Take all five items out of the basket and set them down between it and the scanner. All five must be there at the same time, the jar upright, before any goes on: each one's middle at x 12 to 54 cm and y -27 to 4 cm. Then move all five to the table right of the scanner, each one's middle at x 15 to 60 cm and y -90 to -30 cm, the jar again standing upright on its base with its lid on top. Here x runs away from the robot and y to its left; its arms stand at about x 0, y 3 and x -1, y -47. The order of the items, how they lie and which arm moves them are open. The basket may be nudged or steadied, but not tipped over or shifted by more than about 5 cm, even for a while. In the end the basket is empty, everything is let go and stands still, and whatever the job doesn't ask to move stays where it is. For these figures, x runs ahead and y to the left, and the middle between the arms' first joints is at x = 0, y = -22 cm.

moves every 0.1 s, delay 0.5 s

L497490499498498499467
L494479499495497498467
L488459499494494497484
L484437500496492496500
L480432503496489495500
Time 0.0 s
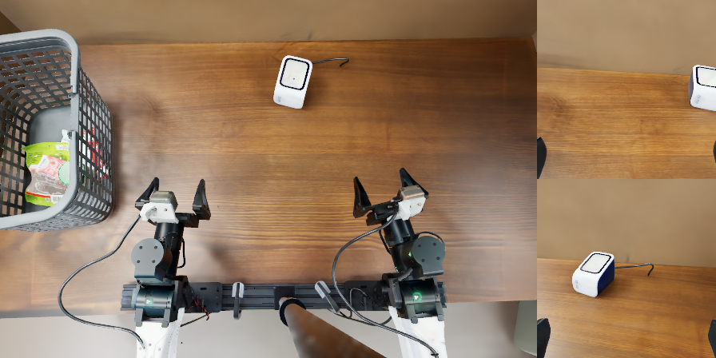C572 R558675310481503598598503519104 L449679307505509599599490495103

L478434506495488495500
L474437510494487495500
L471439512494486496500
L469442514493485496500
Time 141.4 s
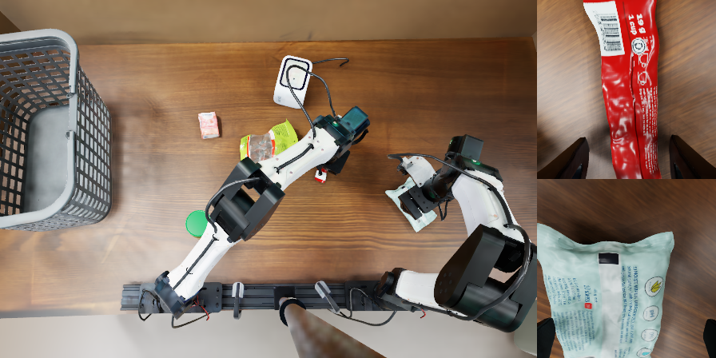C572 R595711307507599515582486555098 L537720333507598517588501453062

R470490507505487495491 L474452531510488491500
R467491509506487495491 L471454530509488492500
R468491510506487495491 L472456528509489493500
R467492509506488495491 L468459527509488494500
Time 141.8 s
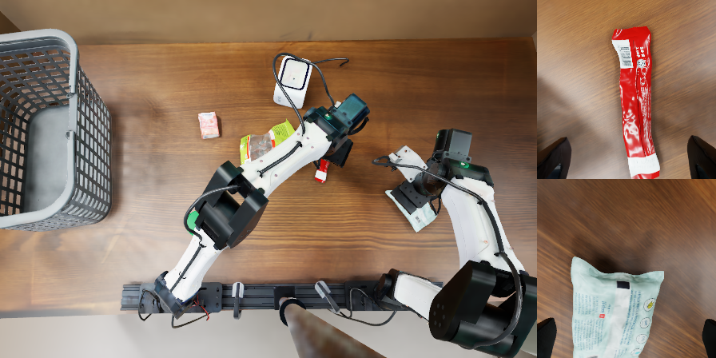C572 R586704312509596525572476565094 L535706338515596525591497458072

R464493510506488495491 L465462526508488495500
R464493511507488495491 L466463525508489496500
R464495510506489495491 L465465524508489496500
R462497510506489495494 L463467521508489497500
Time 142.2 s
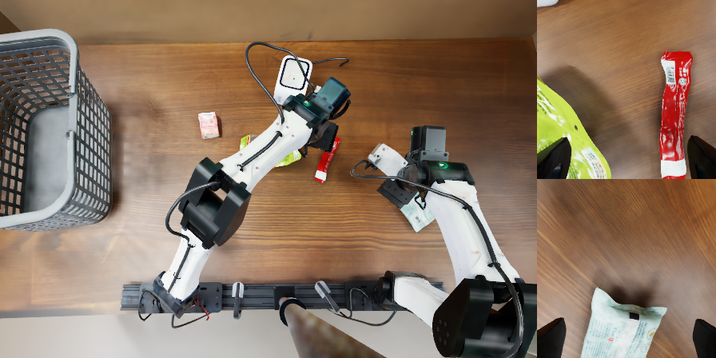C572 R576702315509595531558470575080 L525701346515594529595495469072

R461498510505489495500 L463468520508489497500
R460499510505490495500 L462468520508489497500
R458498511506490494500 L462469520508489497500
R456496513507490494500 L461470519508489498500
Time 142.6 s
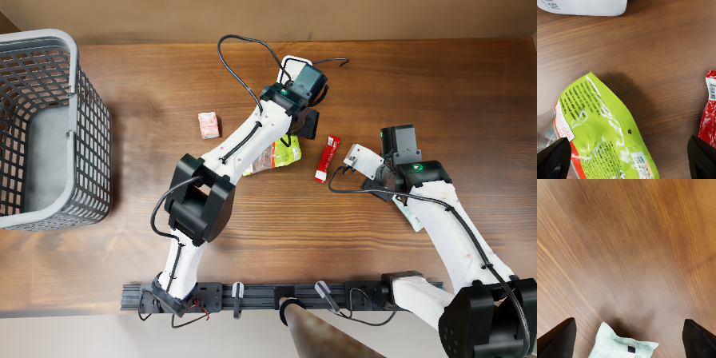C572 R564701318508592538543462582067 L513700351512594531598495480072

R471494511506494496500 L475470516508492497500
R471495510507495497500 L474472514508493498500
R465495510508494496500 L471473513508492498500
R455497509508491495500 L463475514507490499500
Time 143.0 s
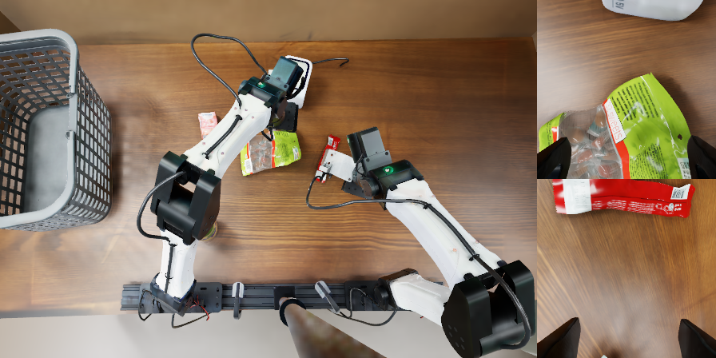C572 R551702320507590542527457586065 L500700354507595531599495490072

R469496507506494497500 L472472514508492499500
R470495506507495497500 L473474513508493499500
R464494507509494497500 L471477511507493499500
R454497506510491496500 L463479511506491500500
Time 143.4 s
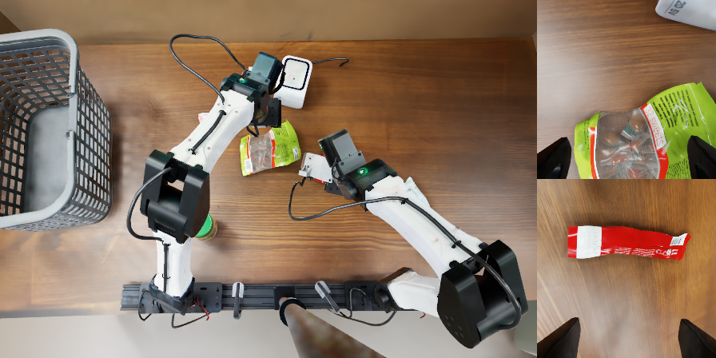C572 R540703322507588547515452587065 L491701356504595530600496498072

R469496504507494497500 L472477512507493499500
R470496503507495496500 L473479510507494500500
R464495504509494496500 L473481509506495500500
R457497502510492496500 L469483508506494501500
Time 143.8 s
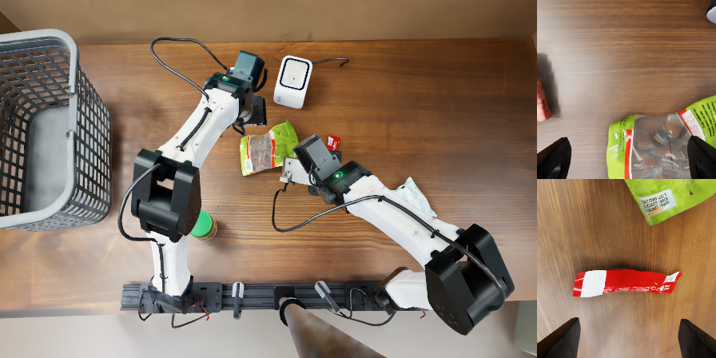C572 R529704324506585553503447585065 L481703356501596528600497506072

R467497501508494497500 L473480510507495501500
R474495502508495497500 L478481509507497501500
R476494502508496498500 L483479510507498501500
R476494501507495497500 L483480510507498501500
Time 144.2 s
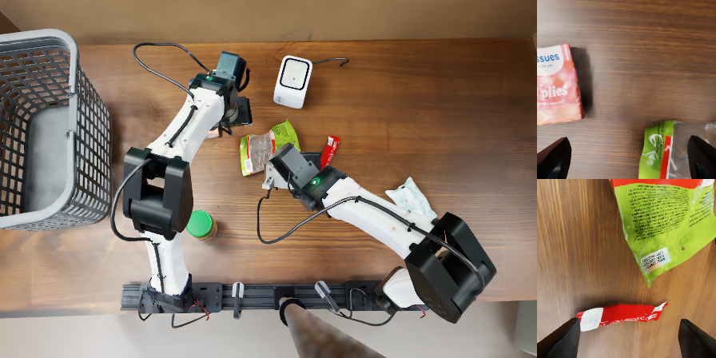C572 R519706324505581558493442581065 L471706356498597525599499514072

R479495500506496498500 L485479510507499501500
R481494501505497498500 L487480510507499501500
R483494501505497499500 L489479511507500501500
R483495500505497499500 L489479511507500501500
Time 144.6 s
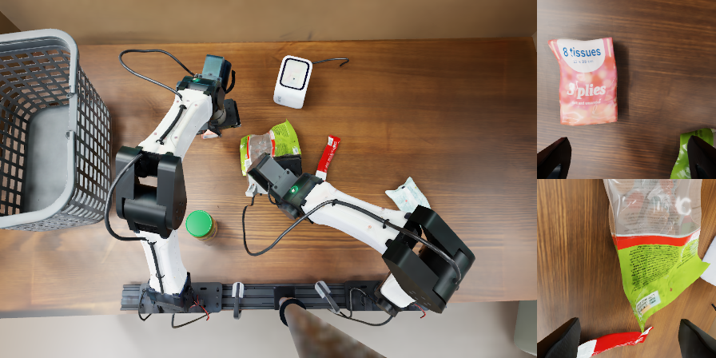C572 R510707324503577563486438577065 L464709355496597522598500520072

R485495500505497499500 L489480511507499501500
R484496500504497499500 L489482510506499501500
R485495500504498499500 L491481511507500501500
R487494500503498500500 L493481511507500501500
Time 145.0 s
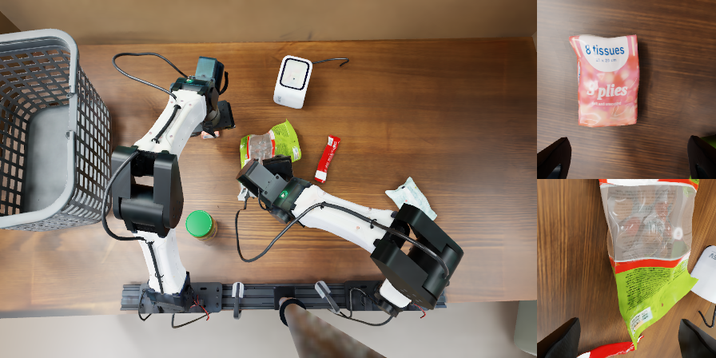C572 R506707323503575566481436574065 L460710355495598521598501522072

R490494500503499501500 L495480511507500501500
R492494501503499501500 L496479511507500501500
R492494501503499501500 L496479512507500501500
R493495500 L496479512507500501500
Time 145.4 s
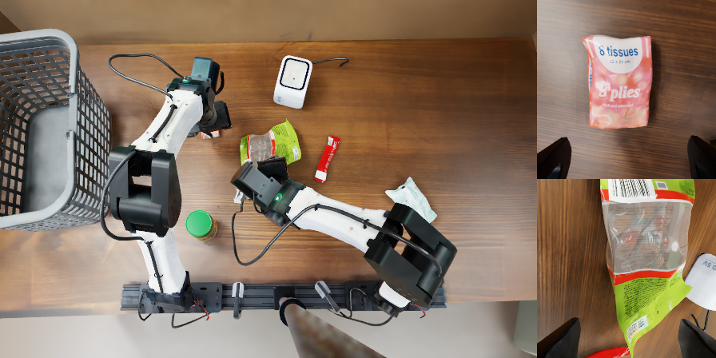C572 R503708323503574568478434572065 L458710354494598520597501523072

R493495500 L496479511507500501500
R494495500 L497480511507500500500
R495496501 L499483509506500500500
R497498501 L500490507503501500500
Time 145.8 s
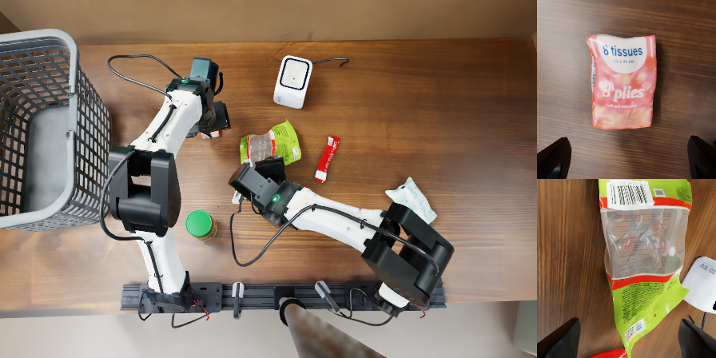C572 R502707323502573568478434572065 L458711354494598520597501523072

L501496504
hold
L500502499
L500503499
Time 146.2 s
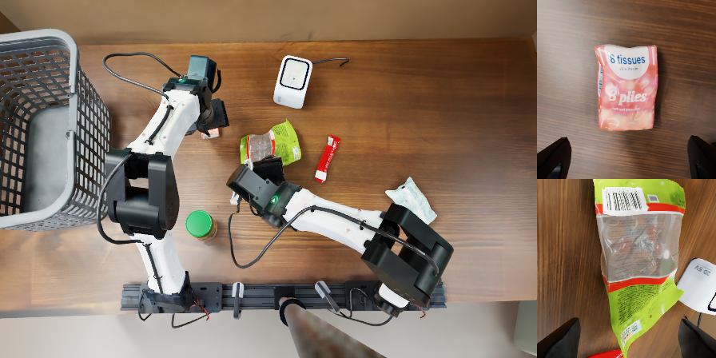C572 R501706323502572570478432570065 L457707356493597525597501523072

L500502499
L500502499
L500503499
L500503498
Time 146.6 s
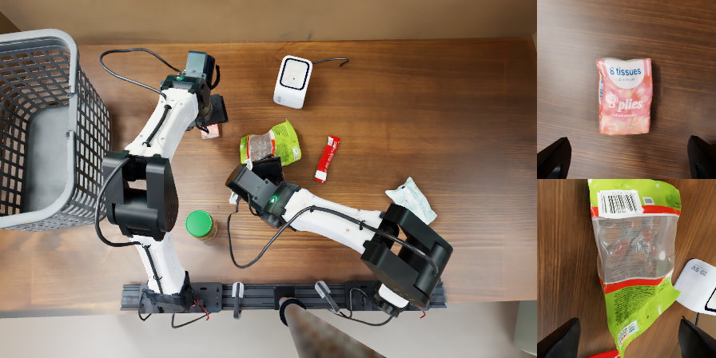C572 R501706323502572570478432570065 L457705358494596527598500522072

L500503498
L500503499
L500503499
L500503499
R496510509 L499516504499496500500
R492517517 L497527508499493500500
R495518515 L497529508499493500500
R501518514 L496531506499494500500
R504514517 L496527506500496500500
R505513516 L497526502499497500500
R505514513 L497528497496497501500
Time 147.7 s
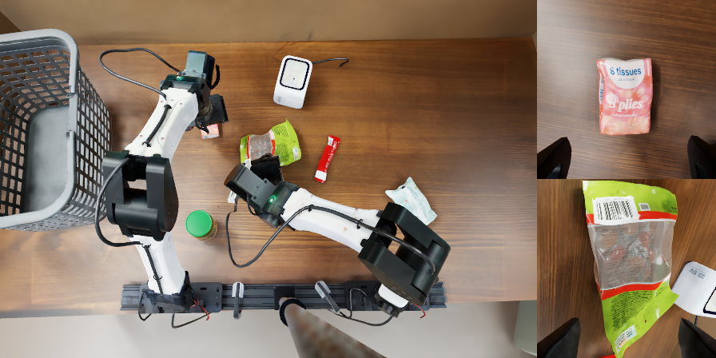C572 R498708325500571571478431569065 L457707359493596527597500523072

R504512511 L498528496496498501500
R503511510 L497527496497498501500
R504508507 L497522496497498500500
R503507507 L497521494497498500500
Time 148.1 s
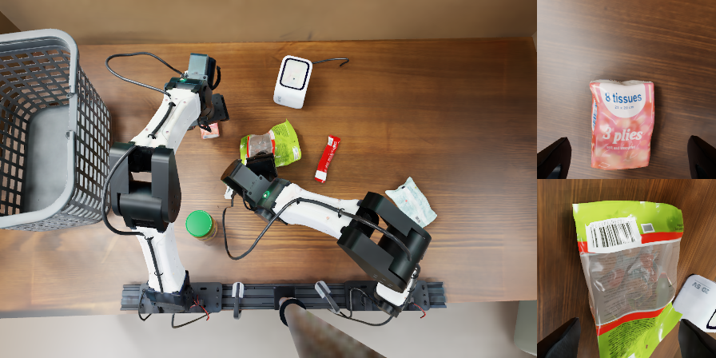C572 R497713330501570571478431569065 L456712362493596529597499526072

R503508508 L497523494496498501500
R504508507 L499523493496498501500
R505508507 L499524493496499501500
R504507507 L498522495497498500500
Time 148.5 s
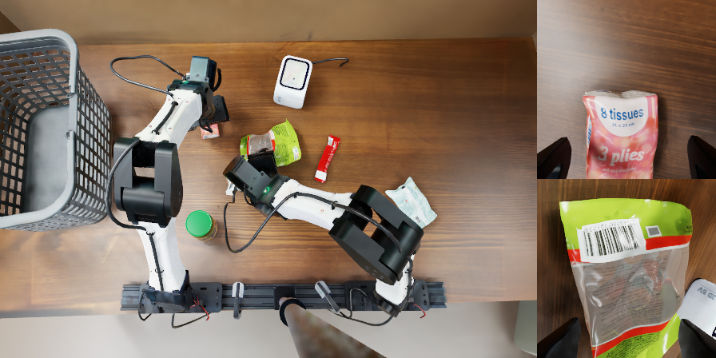C572 R497716332501570571477431569065 L456716364493596528596499526072

R504506506 L498519494497498500500
R504505504 L498518492497499500500
R504505502 L499517492497499500500
R504505502 L500516491496499501500
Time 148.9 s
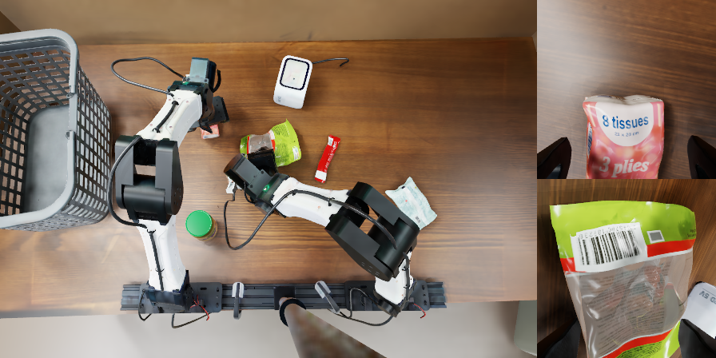C572 R497717334501570571477431569065 L455718364493596528596499527072

R504505501 L500516491496499500500
R503505500 L500516491496499500500
R502505499 L500514492497499500500
R502504499 L500510495
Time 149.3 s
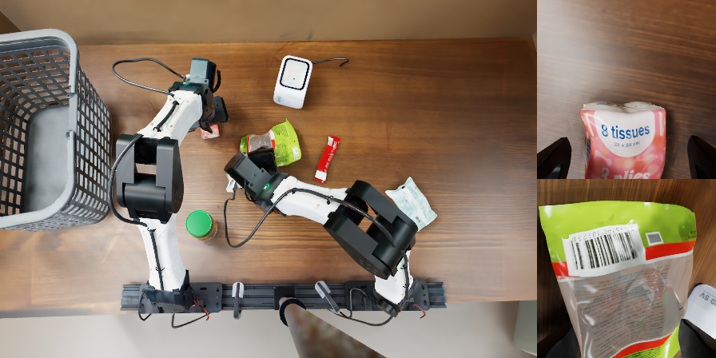C572 R497718335501570571477431569065 L455719365493596528596499527072

R502504499 L500504498
R502504498 L500502499
R502504498 L500502498
R502504498 L500502498
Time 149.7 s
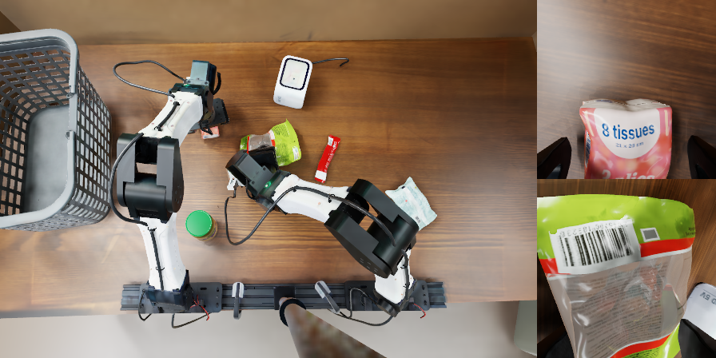C572 R497718336501571571478431569065 L455722363493596526596500527072

R502504498 L501502498
R502504498 L501502498
R502504498 L501502498
R502503498 L501502498
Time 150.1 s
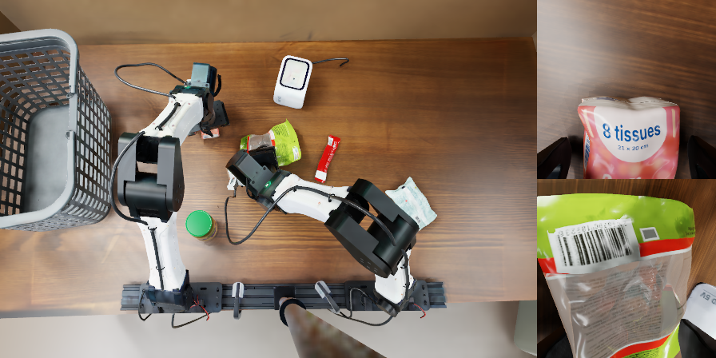C572 R497718336501571571478431569065 L455723363492596526596500528072

R502503498 L501502498
R502504498 L501502498
R502503499 L501502498
R502505497499500499460 L501502498499500500460
R502507496499500499460 L501502498499500500460
R501502497500500500465 L503501498499501499482
R501503496500500500471 L503501498499501499483
R501503496500500500472 L503495498500501499483
R501503496499500499472 L504489497501501498483
R501499495 L504477496504501498490
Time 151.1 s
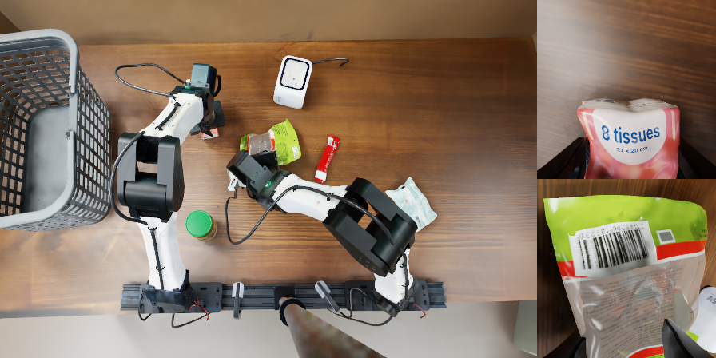C572 R498719336501571570478432570038 L454723363490596526596502529050

R501495496 L505465495506501498490
R500491497 L504454497509501498490
R500487497 L503444503513501499490
R500482497501499501490 L501448507512500499490
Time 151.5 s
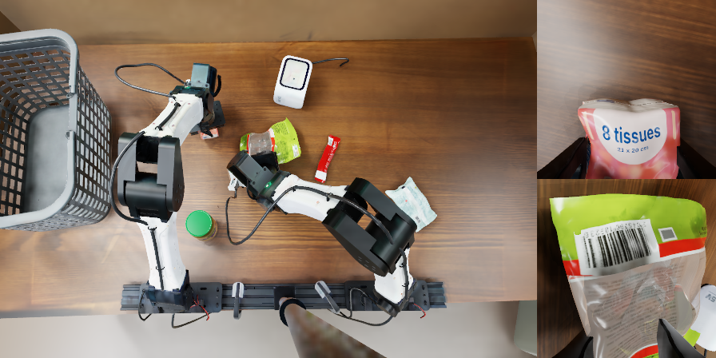C572 R498719336501571570478432569037 L454723363490596526596502529050

R499476497502499503490 L500459508510500500490
R499468497504499505490 L500472507507500500490
R499462498505499506490 L500476506506500501490
R498459499506499506475 L500476507506500501490
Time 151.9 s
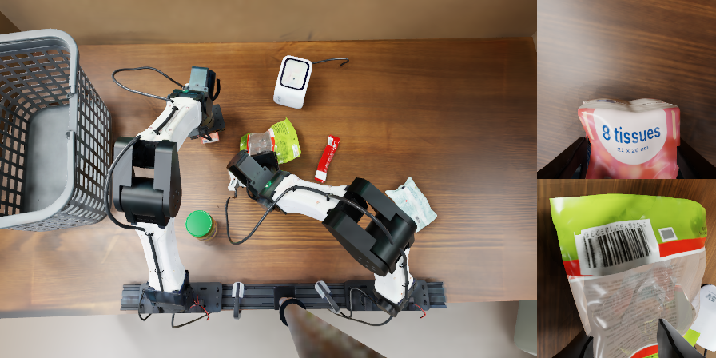C572 R498719336501571570478432570037 L455719359493596527596499528050

R497460501506500506476 L500476507506500501490
R496458503508500506477 L500477507506500501490
R496457504509501507477 L500482506505500501490
R496455505510501507478 L500489504503500501490
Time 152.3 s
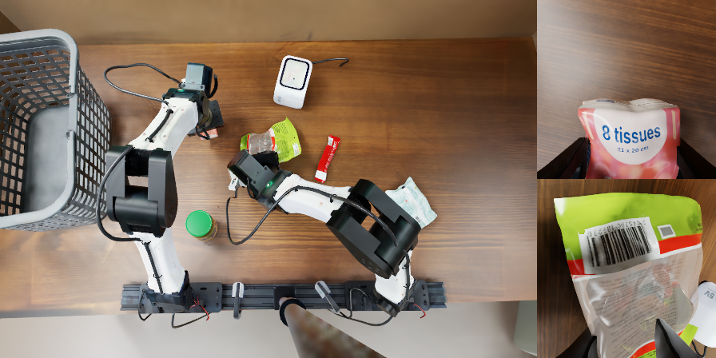C572 R499718334500572569478433571034 L455714359494595530596497528050

R496454506510501507490 L500495503
R496454506510501507490 L500498503
R496454506510501507490 L500498503
R496455506510502507490 L500498503
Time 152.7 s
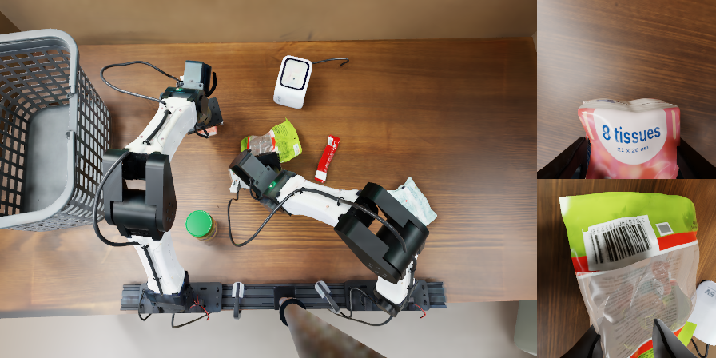C572 R499716333499573568478433571031 L455710360494594534596496528050

R496458506509502506490 L500498503
R497461505509502506490 L501498503
R497462506509502506490 L500500501
R496462506509501506490 L500501500
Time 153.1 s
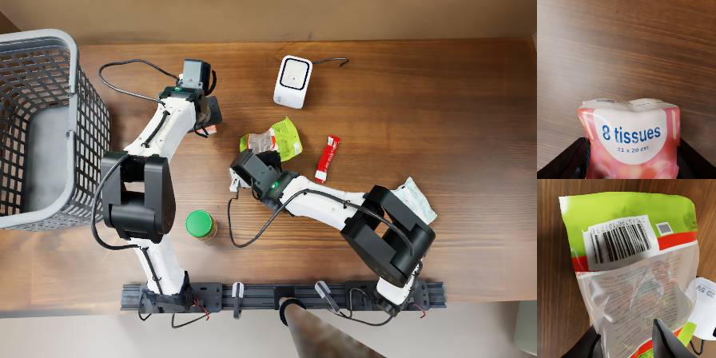C572 R499712333497572569480432570031 L454709360493594535596497528050

R496462506509501506490 L500502499
R497462506509502506490 L500502499
R497466506508502505490 L500502499
R498475505507502503490 L500502499
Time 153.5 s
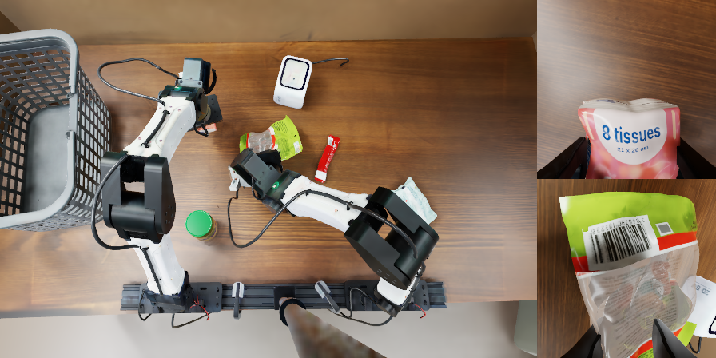C572 R499712333496572569480431570031 L455708361493593536596496528050

R498485503504501501490 L500502499
R499492502 L500502499
R498494502 L500502499
R498495502 L500502499
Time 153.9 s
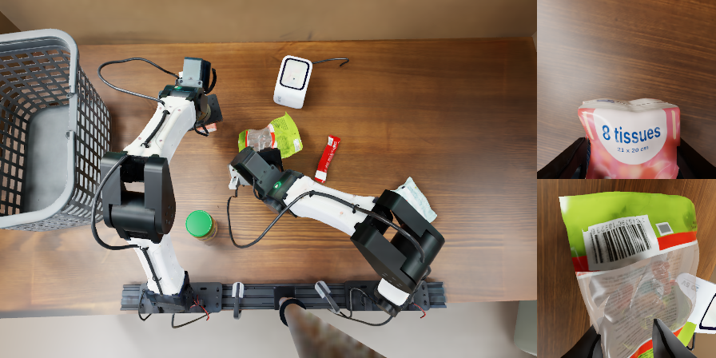C572 R498706334494569572483428567031 L455708361493593536596496528050

R498495502
R498496501 L500502499
R498496501
R498498501
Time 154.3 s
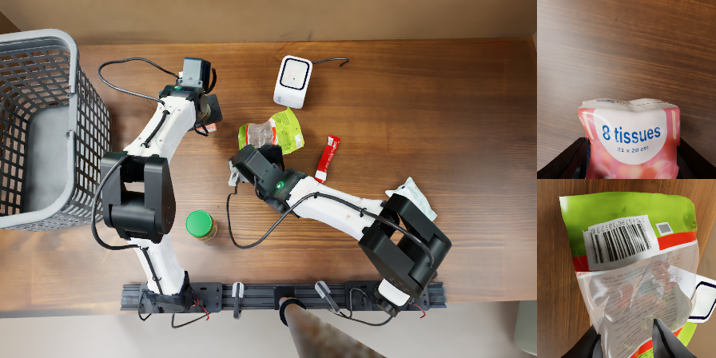C572 R499703335495567574484426565031 L455708361493593536596496528050

hold
hold
hold
hold
